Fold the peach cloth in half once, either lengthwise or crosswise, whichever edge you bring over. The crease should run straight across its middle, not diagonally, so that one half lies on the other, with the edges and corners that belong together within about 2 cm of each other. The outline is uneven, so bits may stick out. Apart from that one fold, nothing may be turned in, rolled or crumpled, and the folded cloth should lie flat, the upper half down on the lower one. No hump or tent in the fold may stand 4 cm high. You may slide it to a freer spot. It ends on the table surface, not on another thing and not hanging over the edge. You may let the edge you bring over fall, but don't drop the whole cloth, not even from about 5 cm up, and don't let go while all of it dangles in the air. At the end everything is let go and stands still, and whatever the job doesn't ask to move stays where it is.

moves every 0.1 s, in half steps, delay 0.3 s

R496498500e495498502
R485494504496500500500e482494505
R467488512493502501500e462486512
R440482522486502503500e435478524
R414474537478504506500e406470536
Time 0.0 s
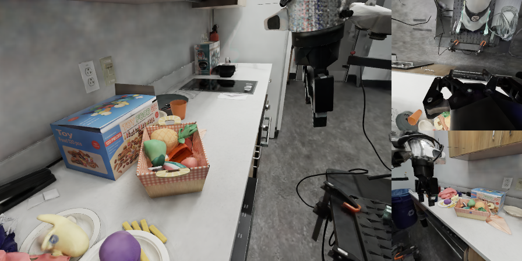C527 R558547356522597508474513404088e653453311

R389474555473504508500e378468552
R370476575468506508500e351468567
R354486596467506510500e333476585
R341496617465508511500e317488602
R334510637464508513500e309506620
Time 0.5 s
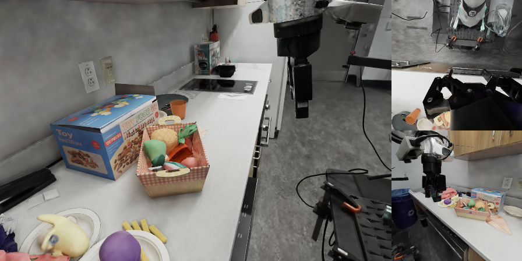C527 R549544359519598500471505404088e644450315

R334526657465508515500e309526635
R339544677468508519500e313548646
R348560691469508521500e322572654
R360576703473508523500e337594661
R375592710476508525500e353614663
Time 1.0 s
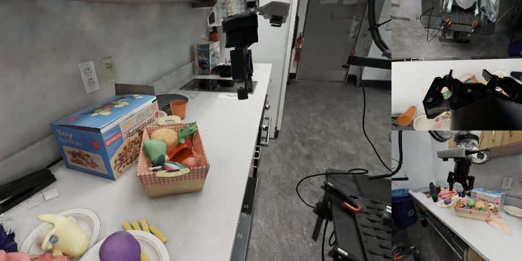C527 R525544380510598480465485407088e617449331

R394604711480508526500e373632663
R412614704483506525500e393646657
R429620694486504527500e413656646
R446620681489504526500e432660632
R461616662492502525500e449658618
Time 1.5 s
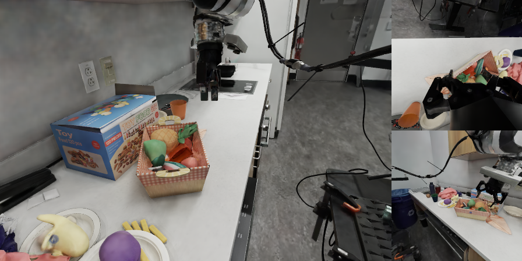C527 R506560415495594466462466414088e592463356

R471608642495500522500e463652602
R479594619496500520500e477640584
R485578596497498516500e484624567
R486558572498498514500e491602551
R487534551500496511500e494576534
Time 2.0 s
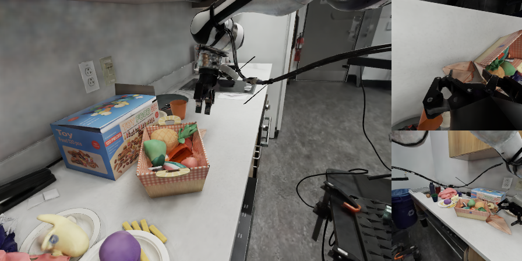C527 R502583444481590461463457418088e583486377

R487512531499496508500e495550522
R486496518499496506500
R488490512499496506500
R492490509
R493492506
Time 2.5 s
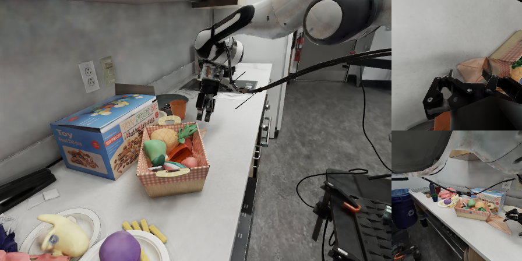C527 R501594455476589460464454419088e581500385

R495494507
R498496506
R498498506
hold
hold
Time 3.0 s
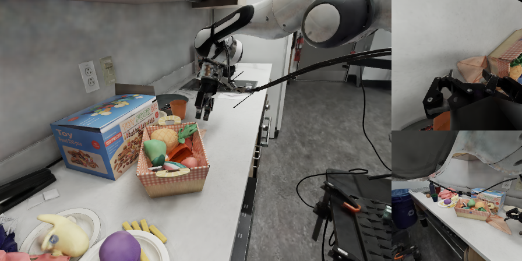C527 R500593455475588460466453418088e581502386

hold
hold
hold
hold
R504502500500500500460
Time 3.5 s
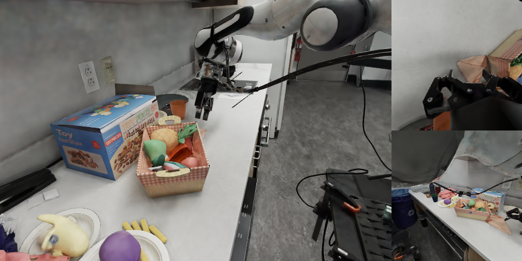C527 R500593456474588460467453418088e581503386

R510506502500500500460
R513508501500500500460
R516510503500500500466
R513516499500500500476
R510520498500502500486
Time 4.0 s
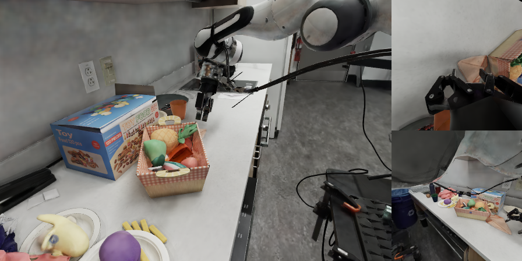C527 R500593456474588460467453418069e581503386

R506520496
R502522494
R502524496
R501522498
R500522500
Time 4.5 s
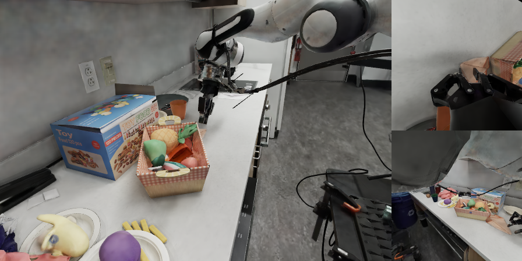C527 R502595457474588459467452418040e581504387

R500522500
R500522500
R500522500
R498522499
R498522499
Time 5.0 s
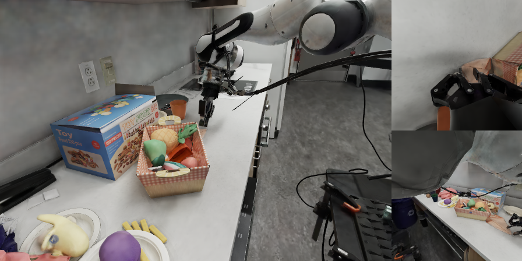C527 R502598456475587459467452419040e581505387

R498522499
R500500500500500500500
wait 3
R500502500500500500460
R500504500500500500460
R500504500500500500464
